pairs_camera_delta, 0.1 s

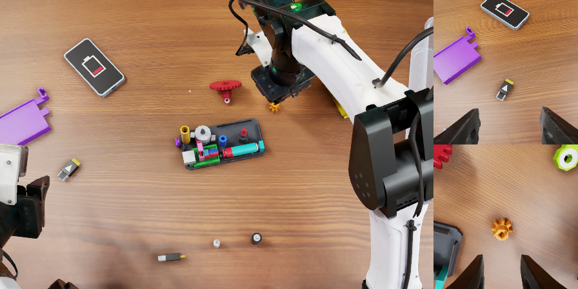R 116 -96 917, -1 30 95, 86 -49 16, 27. L -285 56 736, 8 -45 89, 99 12 -3, 44. Camera 906, 1 -31 -95

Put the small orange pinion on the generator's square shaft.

R: position x=+0 y=+9 z=+17 rotation rx=+0.1 ry=-0.3 rz=+0.5 grip=+1 | L: position x=+0 y=+0 z=+0 rotation rx=+0.0 ry=+0.1 rz=+0.0 grip=-1
